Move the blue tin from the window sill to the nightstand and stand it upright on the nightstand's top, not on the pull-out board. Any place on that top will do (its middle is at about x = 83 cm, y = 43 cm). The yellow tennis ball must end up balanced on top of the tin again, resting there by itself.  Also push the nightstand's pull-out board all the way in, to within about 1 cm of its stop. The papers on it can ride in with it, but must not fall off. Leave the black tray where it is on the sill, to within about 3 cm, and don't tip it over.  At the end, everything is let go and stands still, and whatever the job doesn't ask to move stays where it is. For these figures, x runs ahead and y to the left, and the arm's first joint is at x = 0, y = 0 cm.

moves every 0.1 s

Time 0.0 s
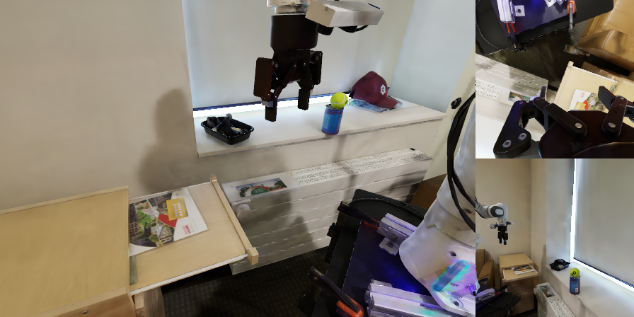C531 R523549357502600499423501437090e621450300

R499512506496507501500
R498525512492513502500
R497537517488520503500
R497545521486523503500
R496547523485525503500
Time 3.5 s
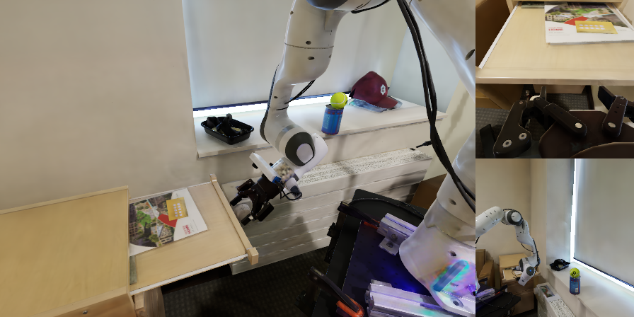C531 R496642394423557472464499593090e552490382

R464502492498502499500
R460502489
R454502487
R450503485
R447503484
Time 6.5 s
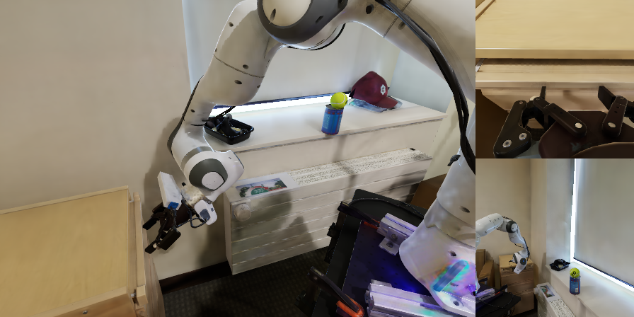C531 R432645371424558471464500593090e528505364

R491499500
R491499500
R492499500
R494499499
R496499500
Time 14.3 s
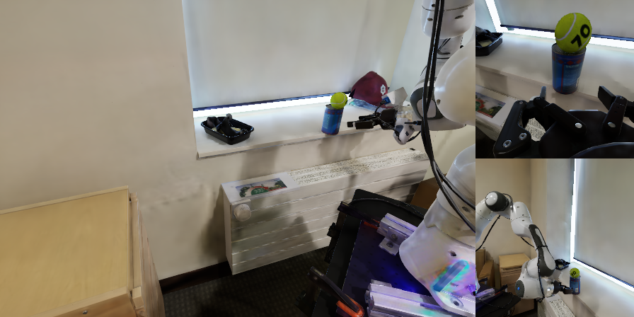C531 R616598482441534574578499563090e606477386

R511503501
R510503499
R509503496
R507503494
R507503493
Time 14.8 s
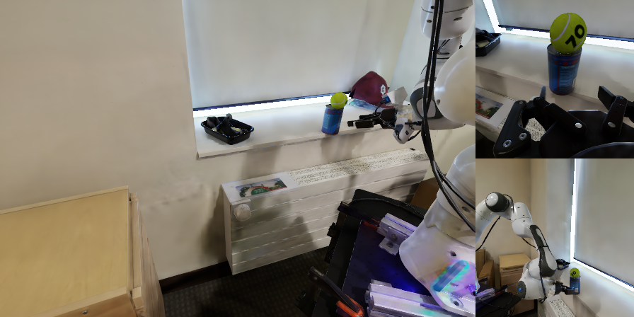C531 R617598484441534574578499563090e607478387

R506503493
R506503493
R506502493
R503501494
R501500496
R499499498
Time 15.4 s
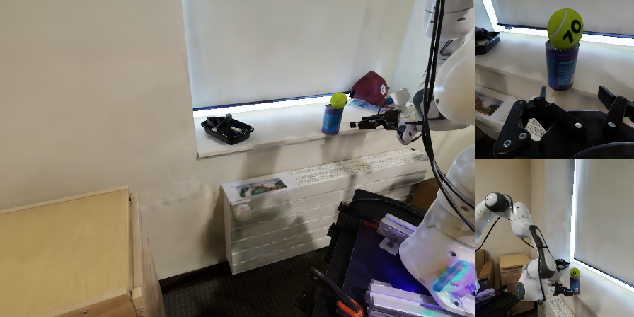C531 R619599482442535573578500562090e608478387

R497499498
R498498499
R498498499
R498498499
R498498499
R498499499
hold
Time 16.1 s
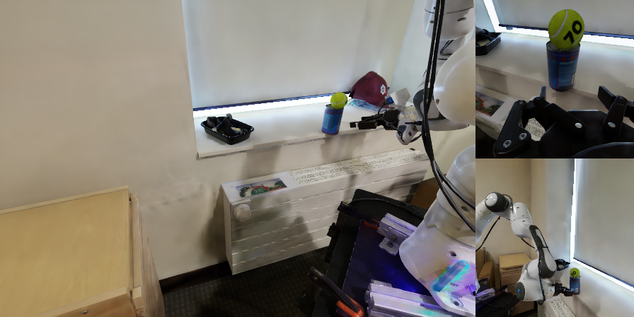C531 R619599482441534573578500563090e607478387

hold
R492499505
R484499511
R479499517
R478499522
R482500525
R485501527500503499500
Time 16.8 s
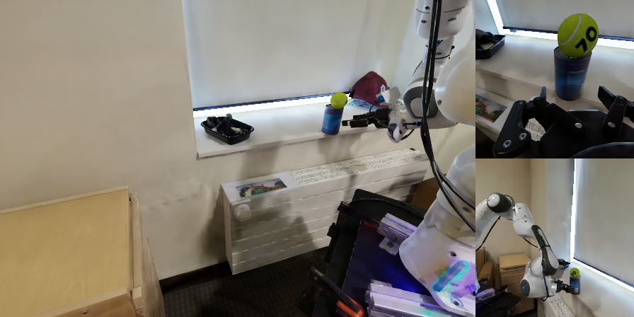C531 R611598486439534572576501565090e605478387

R488503528500503499500
R488505529500503499500
R488507530500503499500
R487509531499503498500
R487510530499503498500
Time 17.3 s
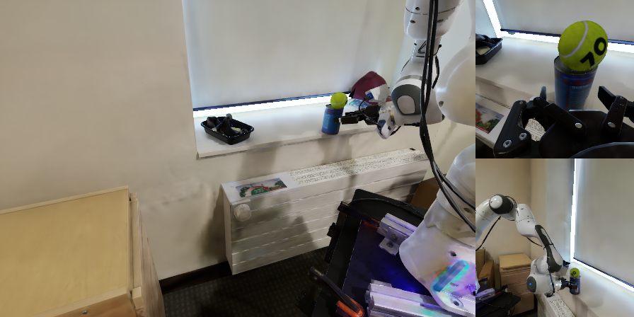C531 R605597493439533572577501564090e602479389

R486509529499503499500
R488509526500503499500
R490508524500503499500
R495508519500503499500
R499507515499503499500
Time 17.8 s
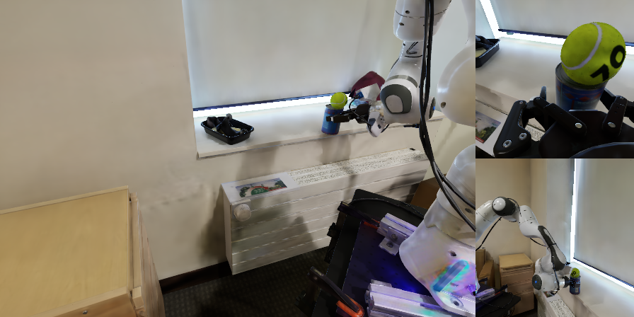C531 R600598498439533572577500564090e600481390

R502507512499503499500
R503506511500503499500
R503506510500503499500
R502505510500503499500
R501505509500502499460
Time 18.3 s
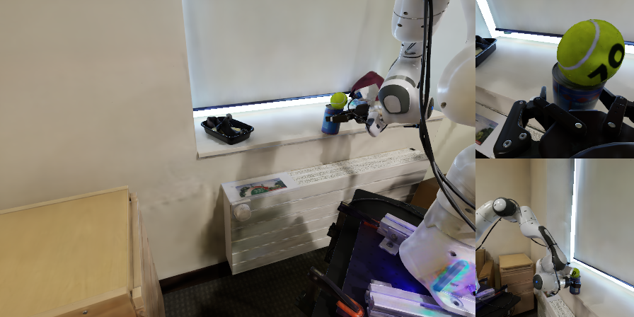C531 R600599500441534573578500563088e600482391

R501504506500501499460
R501502504500501500460
R501500501500501500460
R501500500500500500460
R501500500500500500460
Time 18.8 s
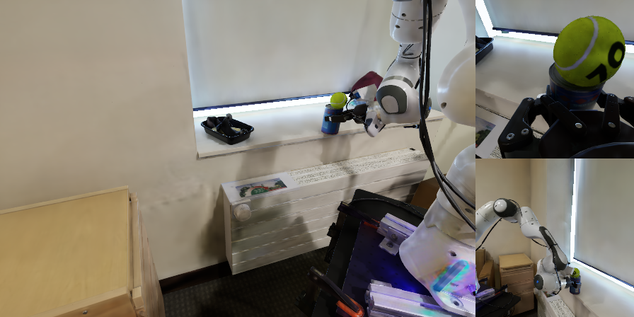C531 R600600501441534573578500562074e600483391

R501500500500500500460
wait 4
R501494500
R501488500
R501478500
R500468499
R499468498
R497469497
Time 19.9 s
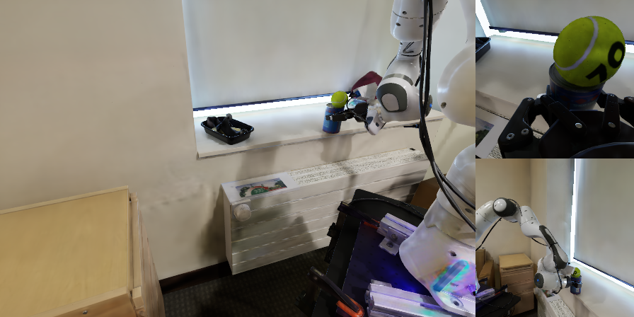C531 R602599502443536574579500561074e600482391

R495472496
R495475495
R494477494
R494477494
R495478494
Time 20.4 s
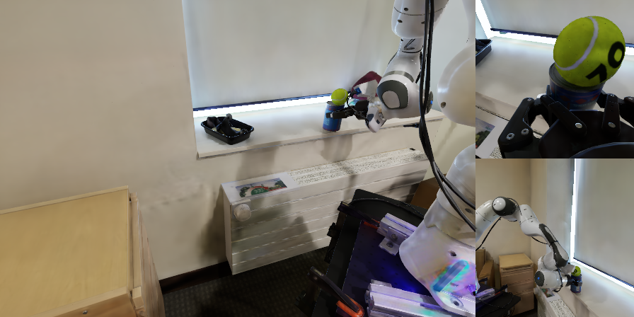C531 R602596502442536573579500562074e600480390

R496481495
R497487496
R498494497
R498500498
R499503500
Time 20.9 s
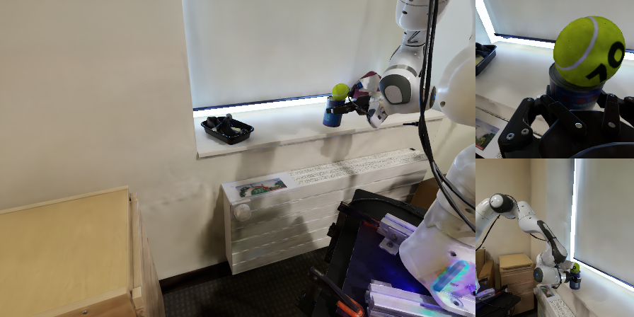C531 R600591501442535573578500562074e599477387

R500503501
R501503503
R502502503
R502503503
R501503503
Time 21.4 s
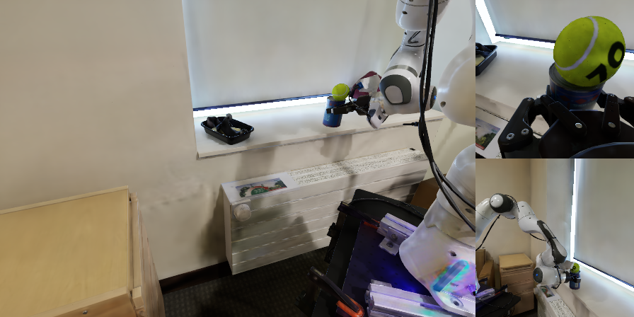C531 R600591500441534573578500562074e599477387

R501503503
R500503503
R500503503
R501502503
R501501504
R501500503
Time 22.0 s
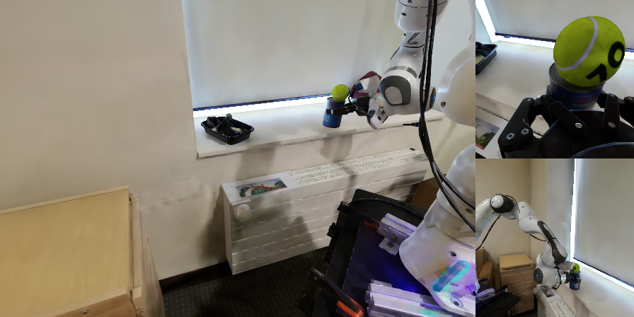C531 R600592501441535573578500562074e599477388

R501500502
hold
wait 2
R499499492500499500490
R498499483500498500490
R492498469500496500490
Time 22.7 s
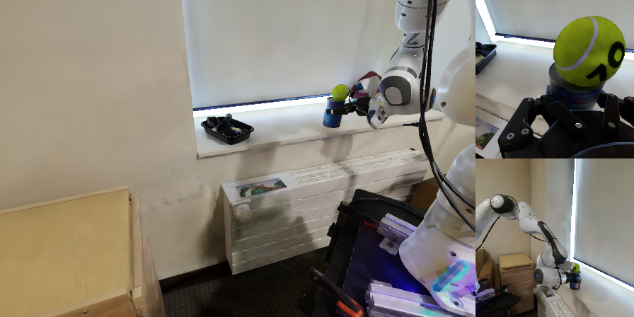C531 R600592500441534573578500563074e599477388

R486498456500493500490
R481496447500492500490
R482491452500493500490
R477488453501494499490
R472486453501493499490
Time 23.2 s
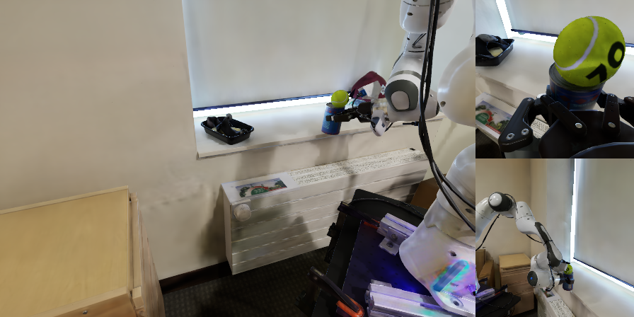C531 R595595488435535568572501569074e599475386

R467486450501492499490
R470487455500493500490
R468488456500493500490
R465489456501493500490
R461489454501492500490
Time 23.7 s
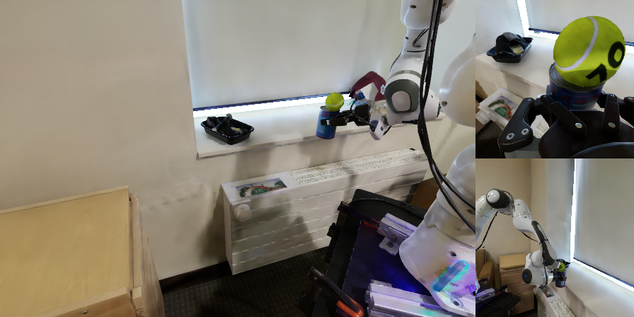C531 R585594476430535562566501575074e597470382

R465489460501493500490
R464489461501493500490
R462489461501493500490
R458490458501492500490
R464490463501493500490
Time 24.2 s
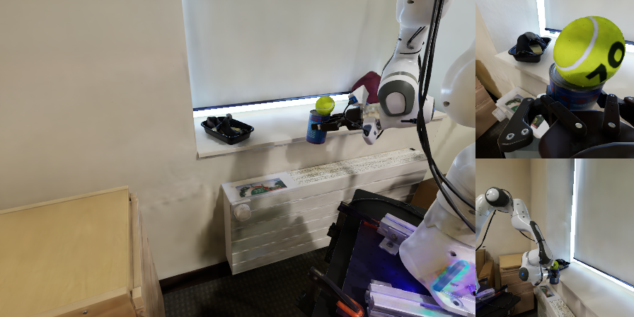C531 R572595466425534556560501580074e594467379

R463490463501493499490
R462490463501493499490
R458490461501492499490
R464490466501493499490
R464491466501493499490
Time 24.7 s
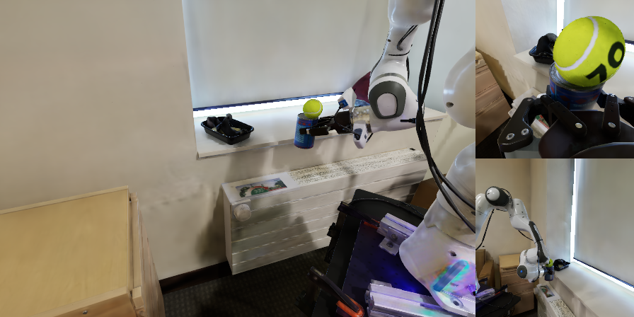C531 R559595457420534549553501585074e591465377

R463492466501493499490
R460493465501493499490
R466493469501494499490
R464493469501494498490
R463493470501495498490
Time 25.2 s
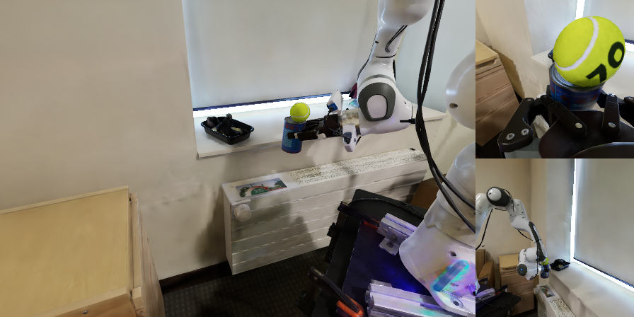C531 R545595449415533542545501589074e587464375

R459494468501494498490
R466494471501495498490
R465495471500495498490
R465495471501495498490
R462495470501494497490
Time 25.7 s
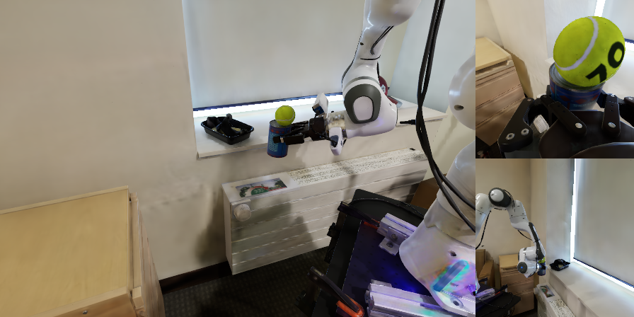C531 R531596442412532535538502593074e583463374

R459496469501493497490
R457496468501493497490
R458496469501493498490
R458496469501493498490
R459497470501493497490
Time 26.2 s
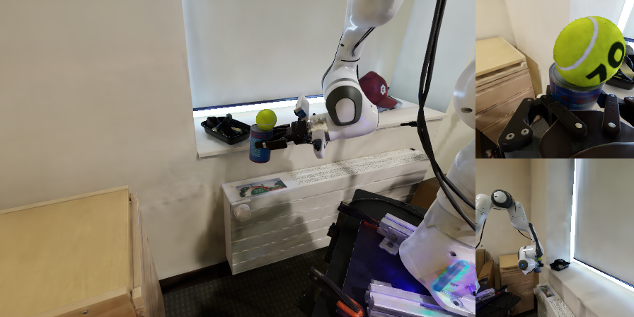C531 R514596433409532526528502596074e577463373

R460498471501494497490
R459498472501493497490
R457498474501493497490
R458499475501493498490
R457500476501493498490
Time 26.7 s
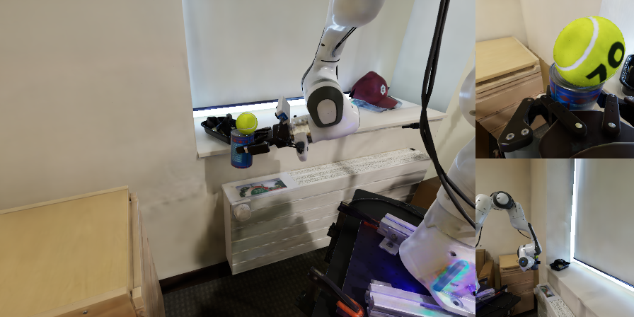C531 R498596424407532518520501598074e572464371

R457502475501493498490
R458505476501493497490
R457506476501493497490
R456507476501492497490
R456507477501493498490
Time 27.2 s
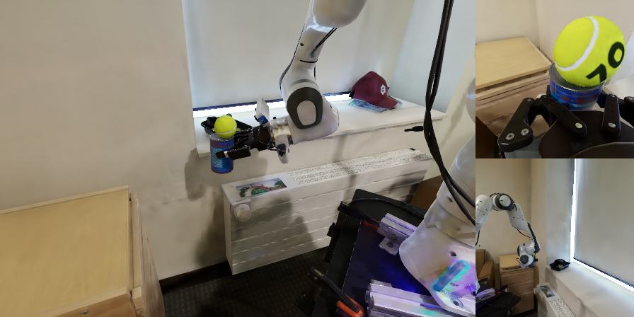C531 R482596416406533509510501599074e566465369

R455507477501493498490
R455508477500493498490
R456508477500493498490
R456507477500493498490
R455507477500493498490
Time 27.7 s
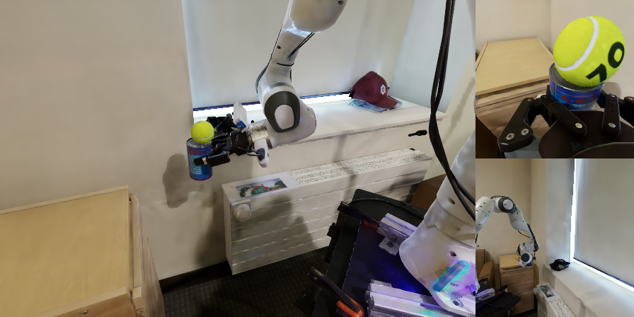C531 R466597409405532500500499600074e559468369

R455507477499493498490
R454507477499493497490
R454507477499493497490
R455506477499493497490
R455506476499493498490
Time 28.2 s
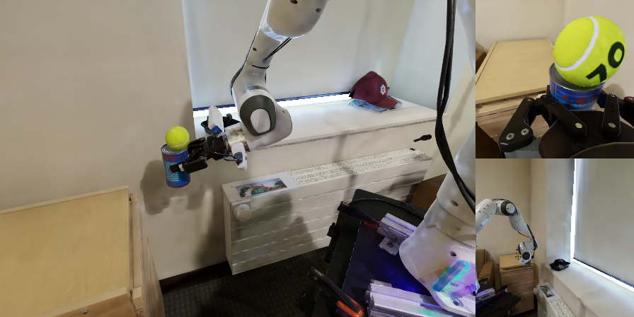C531 R450598401406533492491499600074e552473368

R454506476499492498490
R455507476499492498490
R455507476499492497490
R454507476499492497490
R455507476499492497490
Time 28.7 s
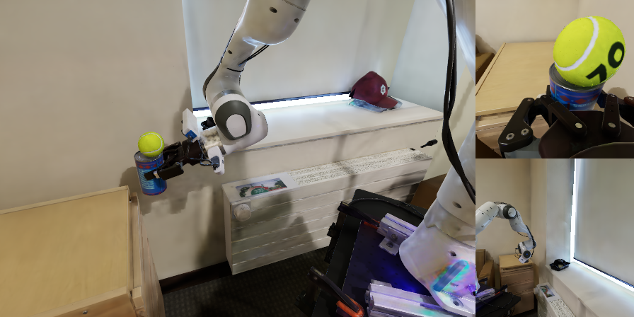C531 R434599393407533483482499598074e545479367

R454506476499492497490
R454507477499492498490
R454507478499492498490
R454508478499492498490
R453509478499493497490
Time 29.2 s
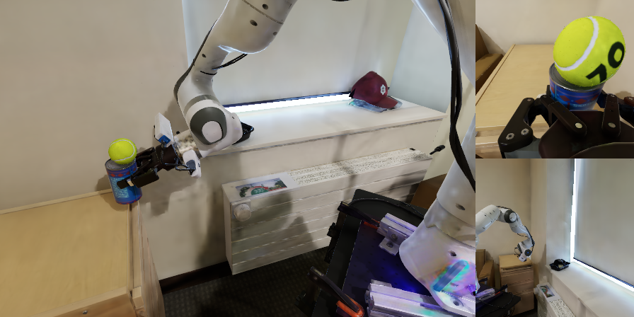C531 R418601385409533474472499596074e538486365

R453509479500493498490
R452512479500495498490
R454514481500497498490
R457515483
R467513488499499498490
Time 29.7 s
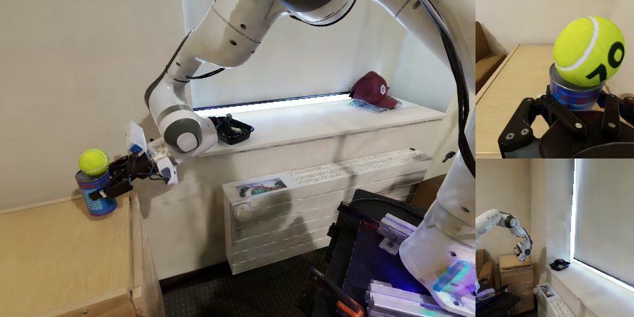C531 R403604377411533468466499594074e530495362

R473514492
R478514496
R482514498
R486511498
R489510498
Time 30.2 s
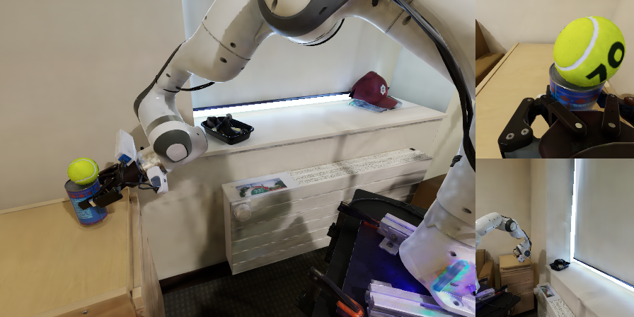C531 R397609375412533467465500594074e527503361

R492509499
R493509499
R495509500
R495510499
R495510499
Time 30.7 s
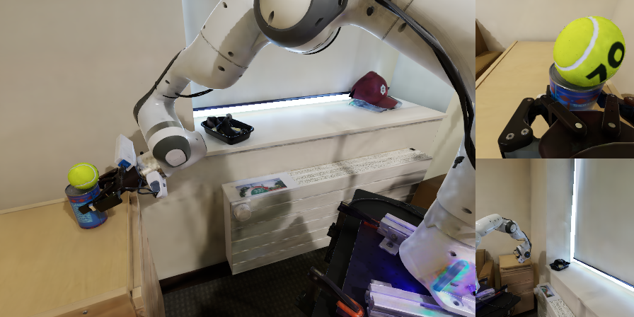C531 R396612375411533467465500594074e526506361

R495507499
R497506499
R498506498
R499506498
R499506498
R499506498
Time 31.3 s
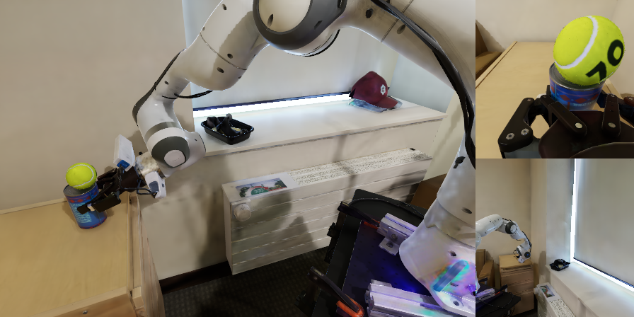C531 R395612375411533467465500594074e526507361

R499506498
R500506498
R501506499
R502506500
R503506500
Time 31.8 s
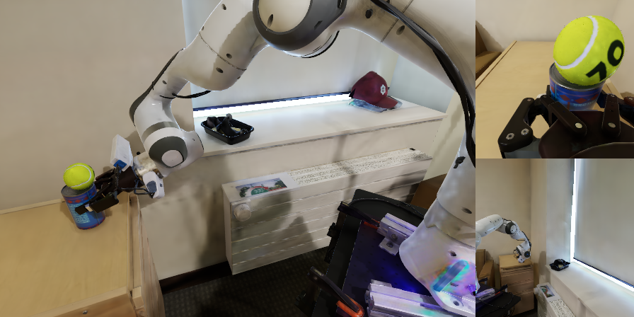C531 R394612375412534468466500594074e525507361

R503506500
R503506500
R503506500
R503506500
R503506500501500499516
